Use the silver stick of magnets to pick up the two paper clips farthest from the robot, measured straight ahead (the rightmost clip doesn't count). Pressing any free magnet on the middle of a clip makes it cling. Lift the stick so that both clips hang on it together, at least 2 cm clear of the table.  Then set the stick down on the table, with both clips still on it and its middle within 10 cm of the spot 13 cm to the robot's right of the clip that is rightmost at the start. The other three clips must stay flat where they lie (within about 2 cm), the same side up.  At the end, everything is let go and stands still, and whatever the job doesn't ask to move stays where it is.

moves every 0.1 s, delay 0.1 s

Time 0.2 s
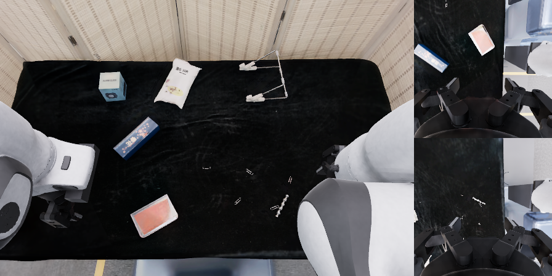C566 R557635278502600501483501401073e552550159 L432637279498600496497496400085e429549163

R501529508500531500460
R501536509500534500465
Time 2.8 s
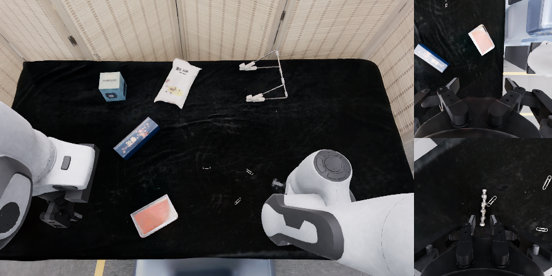C566 R558705288500600500412500548030e558549227 L432637279498600496497496400085e429549163

R502509501
R500503501
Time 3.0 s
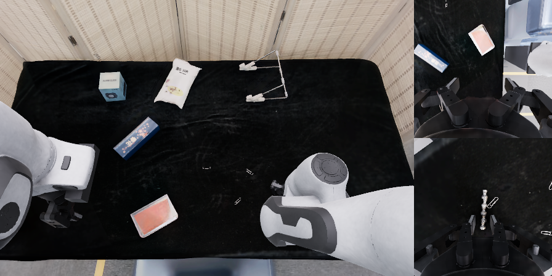C566 R558707289500600500412500548030e558550229 L432637279498600496497496400085e429549163

R499502501
hold
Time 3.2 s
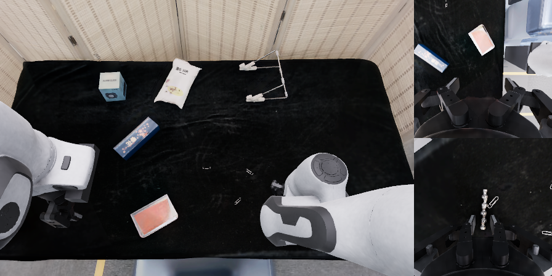C566 R558707289500600500412500548030e557550229 L432637279498600496497496400085e429549163

hold
hold
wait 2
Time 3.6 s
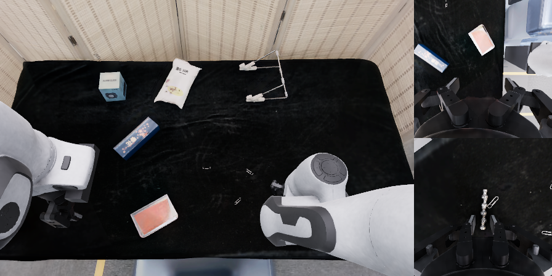C566 R558707289500600500412500548030e557550229 L432637279498600496497496400085e429549163

hold
hold
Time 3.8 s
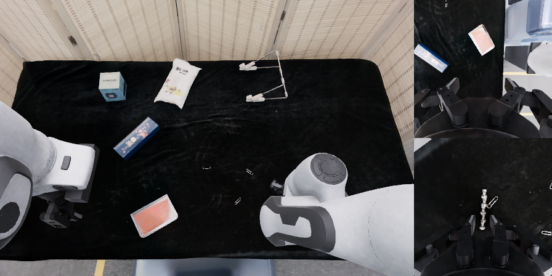C566 R558707289500600500412500548030e557550229 L432637279498600496497496400085e429549163

hold
R500501500500500501470
R500500500500500501470
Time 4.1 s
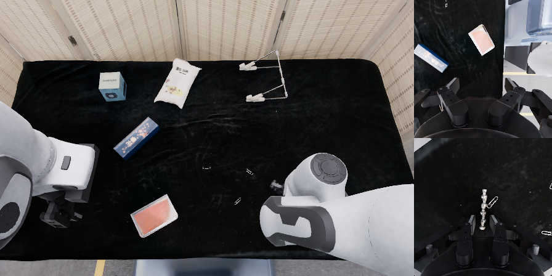C566 R558707289500600500412500548027e557550229 L432637279498600496497496400085e429549163

R500501500500499500473
R501501499499499500482
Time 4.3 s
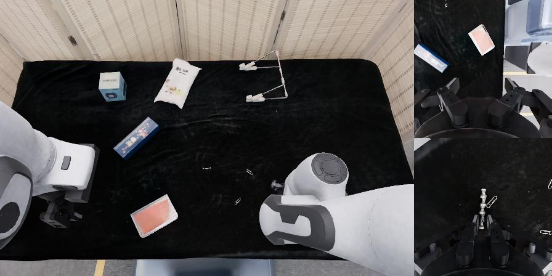C566 R558707289499600501412499548014e557550229 L432637279498600496497496400085e429549163

R503501498499500500490e492500501
R503501498499500500490e490500501
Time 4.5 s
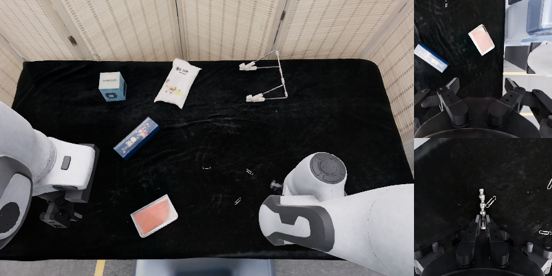C566 R557707289500600500412500548010e557550229 L432637279498600496497496400085e429549163

R500500500500500500490
hold
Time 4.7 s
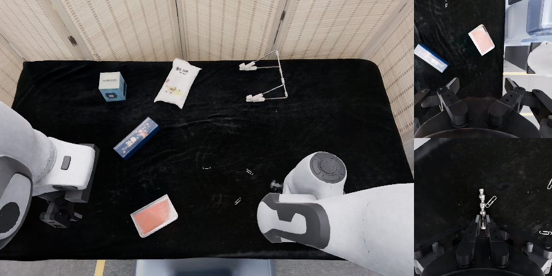C566 R557707289500600500412500548010e556550229 L432637279498600496497496400085e429549163

R500505500
R500505500
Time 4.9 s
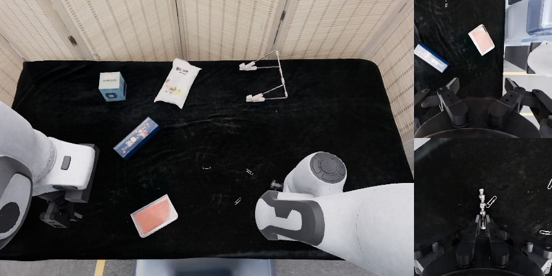C566 R557707289500600500412500548010e554550229 L432637279498600496497496400085e429549163

R500504500
R499503500
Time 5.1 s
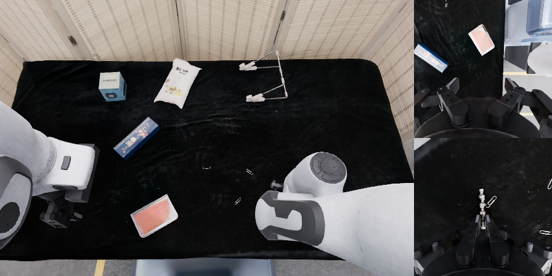C566 R557707289500600500412500548010e554550229 L432637279498600496497496400085e429549163

R499502499
R499501499
R499506499
R500494500e498497493
R500482500
R486475521499490500490
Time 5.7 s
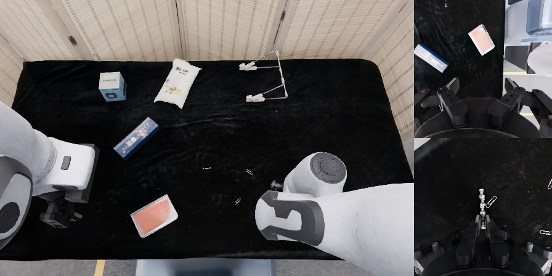C566 R558706289500600500412500548010e554549228 L432637279498600496497496400085e429549163

R470472541500481500490
R460488556499479500490
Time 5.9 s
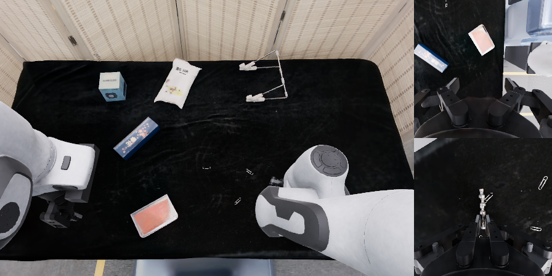C566 R552699297500600501406500535010e553549226 L432637279498600496497496400085e429549163

R462501555499480501490
R467505553499481501490
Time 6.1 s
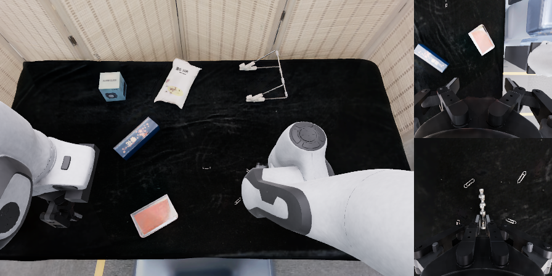C566 R544700308500600500402500520010e550551232 L432637279498600496497496400085e429549163

R466501553500482501490e485518529
R471497541500485500490e485514520
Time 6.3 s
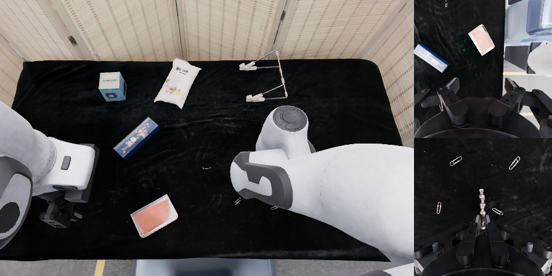C566 R537701319500600500400500507006e547555238 L432637279498600496497496400085e429549163

R477498531500489500494
R491498514500495500494
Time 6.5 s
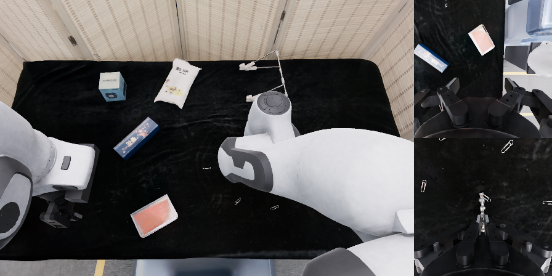C566 R531701325500600500400500498009e545558242 L432637279498600496497496400085e429549163

R498496505500498501492
R498495499500499501494
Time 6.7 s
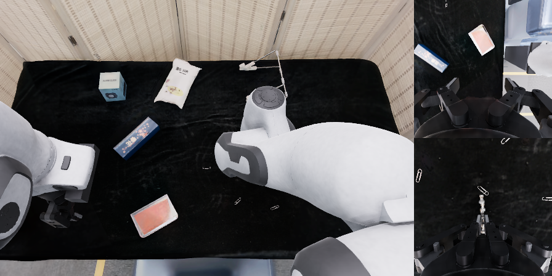C566 R531701326501600500400501497006e544559243 L432637279498600496497496400085e429549163

R497495499500500501494
R497495500500500501491
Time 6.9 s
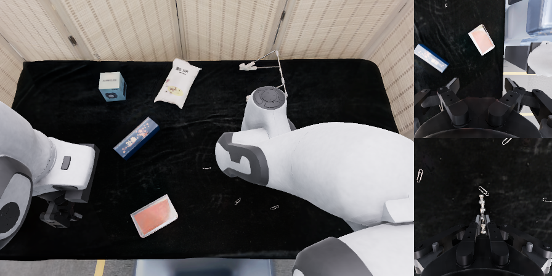C566 R531701326501600500400501497010e545559243 L432637279498600496497496400085e429549163

R497496500500500501490
R498497500500500501490
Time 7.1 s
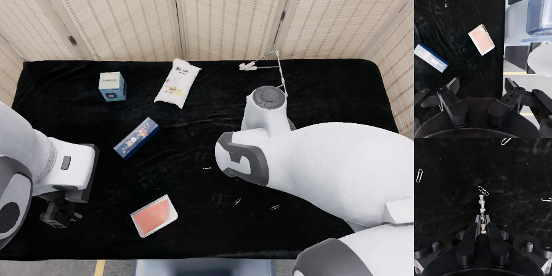C566 R531701326500600500400500497010e545559243 L432637279498600496497496400085e429549163

hold
hold
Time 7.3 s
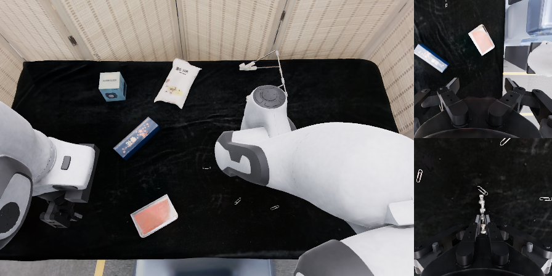C566 R531700326500600500400500497010e545559243 L432637279498600496497496400085e429549163

hold
hold
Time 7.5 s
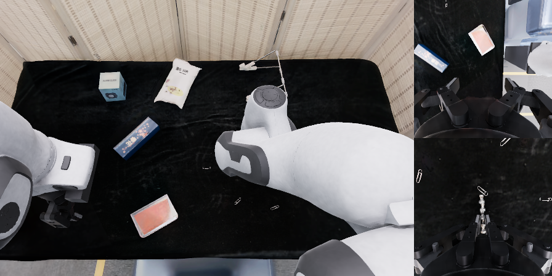C566 R531700326500600500400500497010e545559243 L432637279498600496497496400085e429549163

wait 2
R500506494
R500514488
R500514491
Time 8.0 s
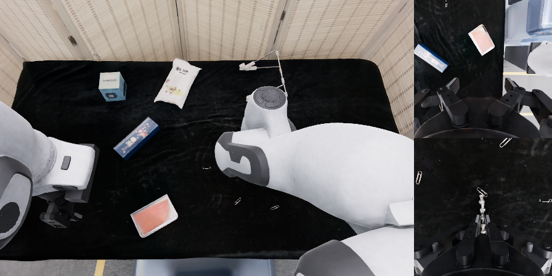C566 R531702325500600499400500497010e545559243 L432637279498600496497496400085e429549163

R499510498
R499505503
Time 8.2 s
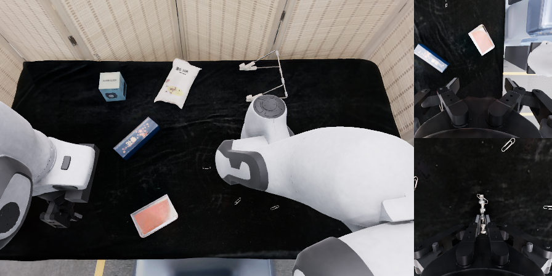C566 R531704323499600500400499497010e545559244 L432637279498600496497496400085e429549163

R500506501
R500505501
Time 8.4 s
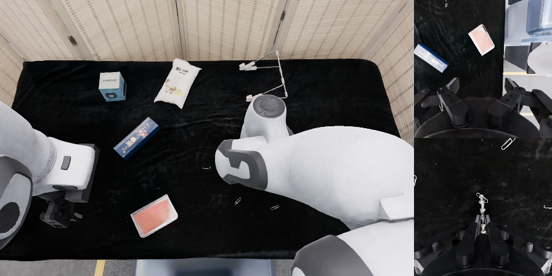C566 R531705323499600500400499497010e545560244 L432637279498600496497496400085e429549163

R500502502
R500501502
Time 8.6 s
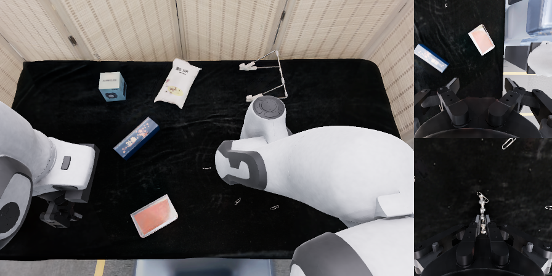C566 R531706323499600500400499497010e544560244 L432637279498600496497496400085e429549163

R500501501
R500501501
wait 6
R500502500
R500503500
R499503500
R499503500
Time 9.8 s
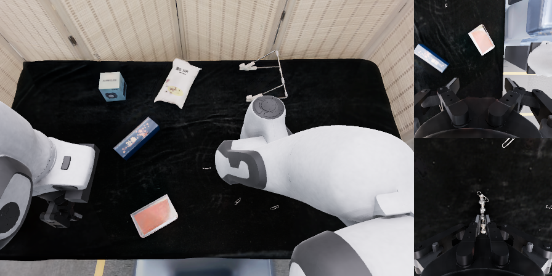C566 R531706323499600500400499497010e544560245 L432637279498600496497496400085e429549163

R497489500500498500490
R495476500500496500490
R472472501500491500490
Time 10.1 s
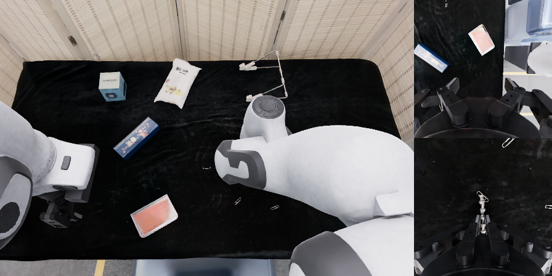C566 R530703324499600500400499494010e544559243 L432637279498600496497496400085e429549163

R451479501499488499490
R435496502499487499490
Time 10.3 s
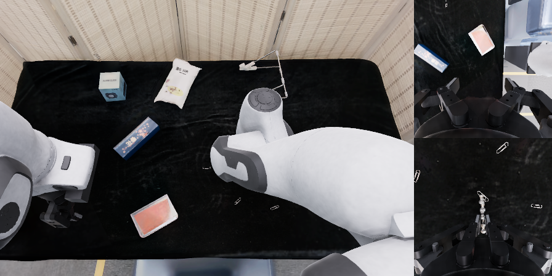C566 R520698323499600500401499485010e542558241 L432637279498600496497496400085e429549163

R439503504499487499490
R457502505500489500490
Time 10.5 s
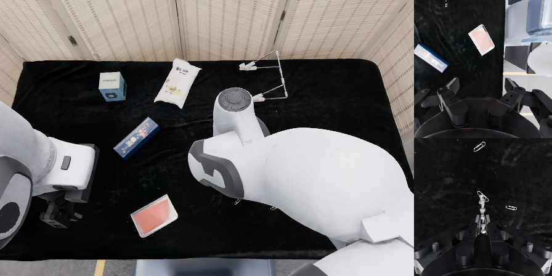C566 R506699323500600500403500475010e538559242 L432637279498600496497496400085e429549163

R467500504500491500490
R485498502500495500490
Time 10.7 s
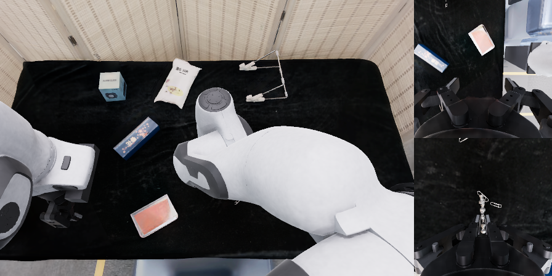C566 R499699324499600500405499469010e536561243 L432637279498600496497496400085e429549163

R496499500
R503499500
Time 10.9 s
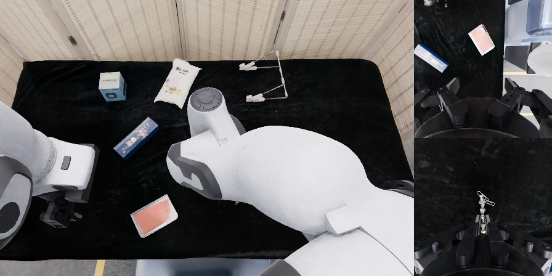C566 R497699324499600500405499468010e535561243 L432637279498600496497496400085e429549163

R502498500
R500498500
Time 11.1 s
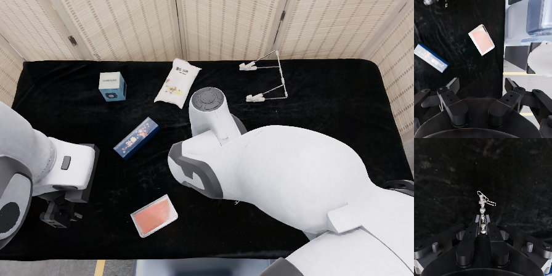C566 R498699324499600500405499468010e536561243 L432637279498600496497496400085e429549163

R500498500
hold
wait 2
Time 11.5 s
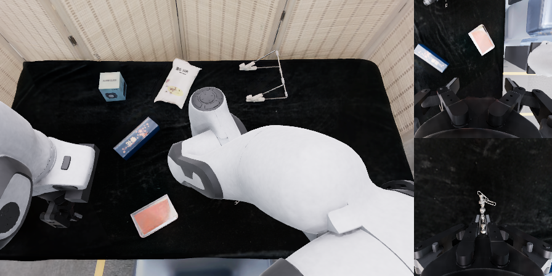C566 R498699324500600500405499468010e536561243 L432637279498600496497496400085e429549163

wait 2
R492507497
R484515494
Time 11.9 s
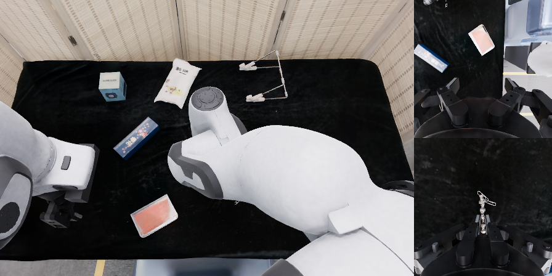C566 R497699324500600499405500468010e535561243 L432637279498600496497496400085e429549163

R486520496
R494518500
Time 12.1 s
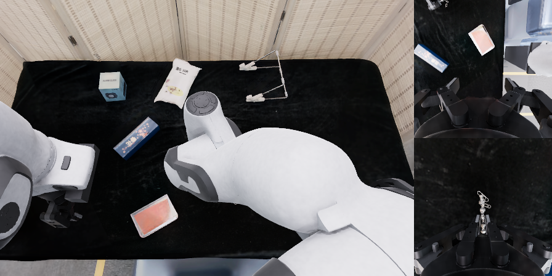C566 R493704321500600499405499467010e533563245 L432637279498600496497496400085e429549163

R502510504
R501507503
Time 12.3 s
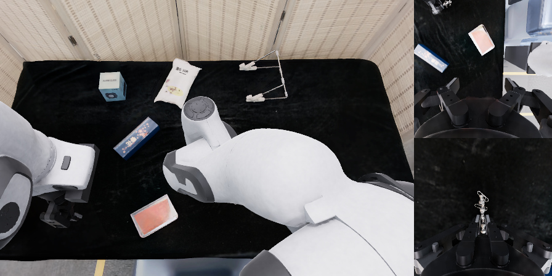C566 R494705322500600499405500468010e533564246 L432637279498600496497496400085e429549163

R499504502
R500504501
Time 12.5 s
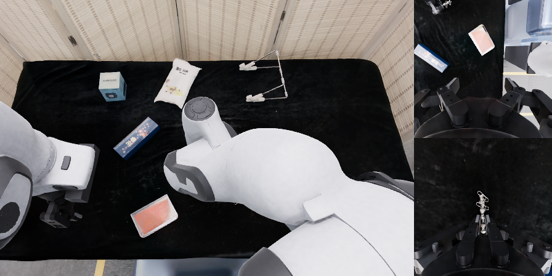C566 R494706322500600499405500468010e533564246 L432637279498600496497496400085e429549163

R501486501
R501469501
R513462498
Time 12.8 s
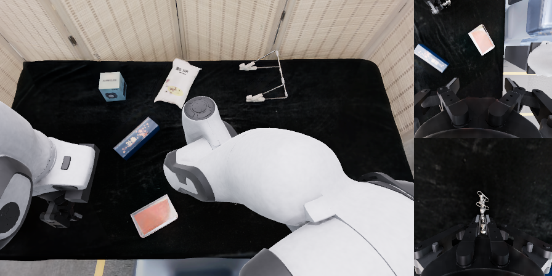C566 R494703322500600500405500468010e533563244 L432637279498600496497496400085e429549163

R524469494
R519491495
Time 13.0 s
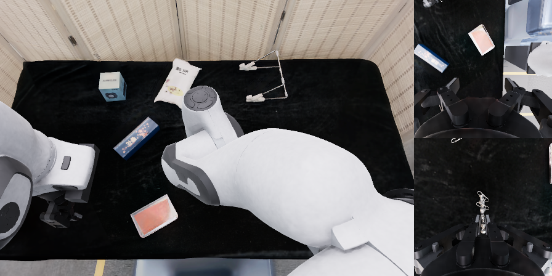C566 R498693322500600500405500468010e537558239 L432637279498600496497496400085e429549163

R505500498
R494502500
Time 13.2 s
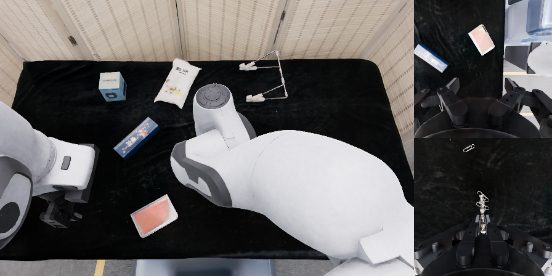C566 R500692321500600500405500467010e538557238 L432637279498600496497496400085e429549163

R497501501
R501500503
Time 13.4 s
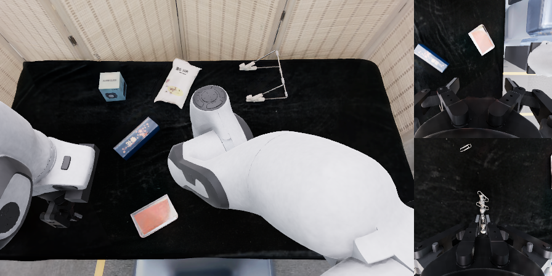C566 R499693321500600500405500467010e538557238 L432637279498600496497496400085e429549163

hold
hold
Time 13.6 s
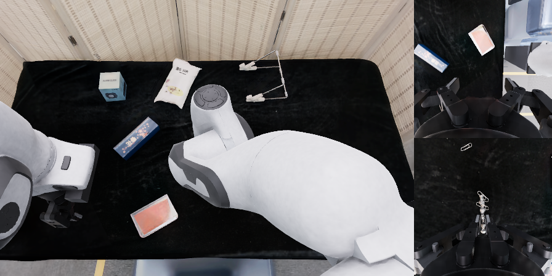C566 R500693321500600500405500468010e538557238 L432637279498600496497496400085e429549163

hold
hold
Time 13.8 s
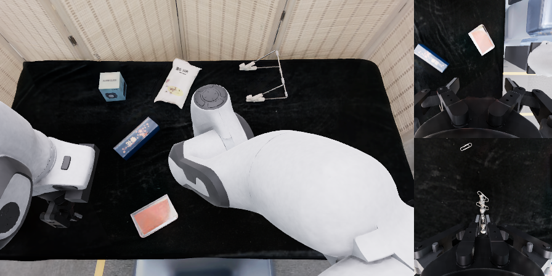C566 R500693321500600500405499468010e538557238 L432637279498600496497496400085e429549163

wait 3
R513500498
R527500495
R548500491
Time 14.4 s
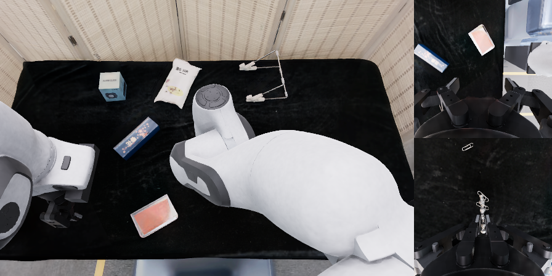C566 R504693321500600499405500468010e539556238 L432637279498600496497496400085e429549163

R557499489
R562499488
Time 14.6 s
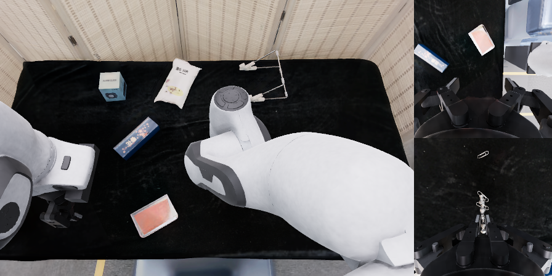C566 R517693320500600500405500468010e543554236 L432637279498600496497496400085e429549163

R561499488
R561499488
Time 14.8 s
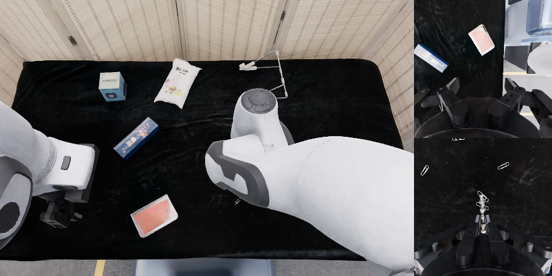C566 R530693318500600500405500468010e547553234 L432637279498600496497496400085e429549163

R561499488
R562499488
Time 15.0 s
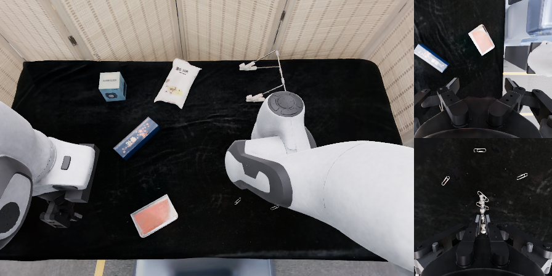C566 R543693316500600500405500468010e551551232 L432637279498600496497496400085e429549163

R561499488
R561499488
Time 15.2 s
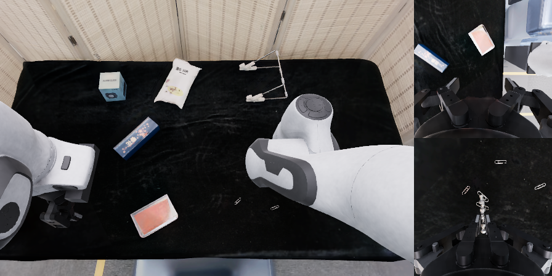C566 R557693315500600500405500468010e554551231 L432637279498600496497496400085e429549163

R560499489
R560502489
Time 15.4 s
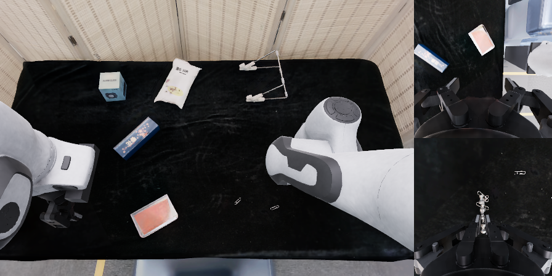C566 R570693313500600500405500468010e558550230 L432637279498600496497496400085e429549163

R560504489
R555515491
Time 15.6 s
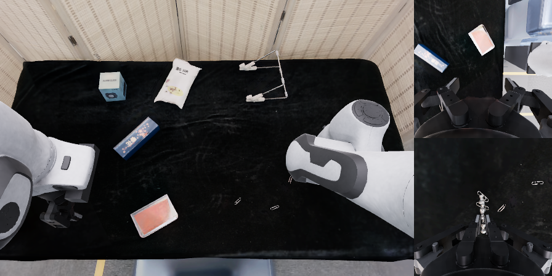C566 R583693311500600500405500468010e561551231 L432637279498600496497496400085e429549163

R550524493
R527529497
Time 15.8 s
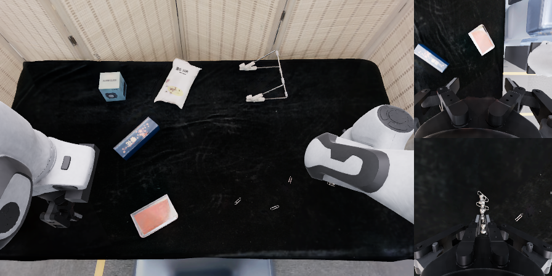C566 R594698309500600500405500468010e565553234 L432637279498600496497496400085e429549163

R509526500
R496516502
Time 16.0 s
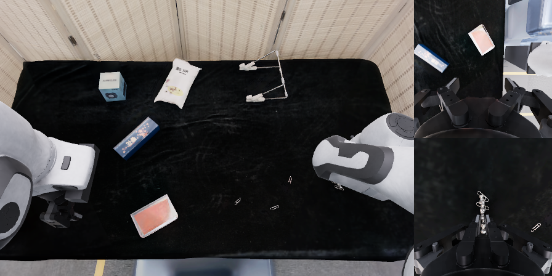C566 R597704309500600499405500468010e567556238 L432637279498600496497496400085e429549163

R498509501
R501503500
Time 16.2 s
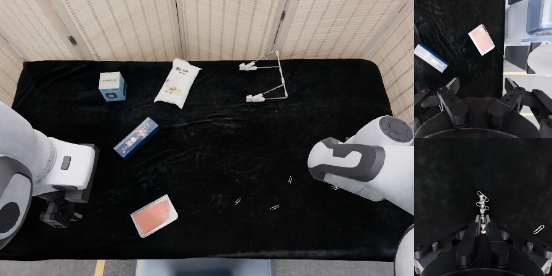C566 R596706310500600500405500468010e567557240 L432637279498600496497496400085e429549163

hold
R499502500
